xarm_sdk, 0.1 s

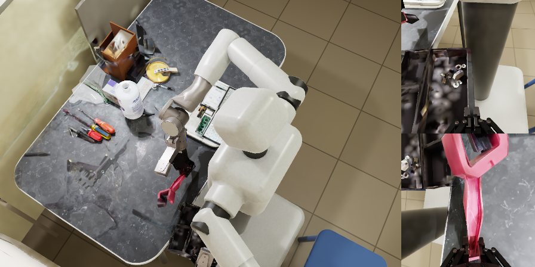R 213 60 65, -31 30 -90, 95 14 -28, 14. L -10 246 42, 20 -80 -57, -98 -22 -3, 5. Camera -115 461 1649, 21 -33 -92, -84 -54 0
right.set_servo_cartesian([212.9, 60.0, 65.2, -162.6, -19.2, 92.7])
right.set_gripper_position(171)
left.set_servo_cartesian([-9.9, 246.3, 42.5, -177.0, -55.3, -79.7])
left.set_gripper_position(57)

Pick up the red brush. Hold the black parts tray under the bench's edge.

right.set_servo_cartesian([225.8, 45.7, 62.7, -165.1, -14.3, 90.0])
right.set_gripper_position(0)
left.set_servo_cartesian([18.6, 252.4, 48.4, -176.2, -55.4, -78.5])
left.set_gripper_position(0)
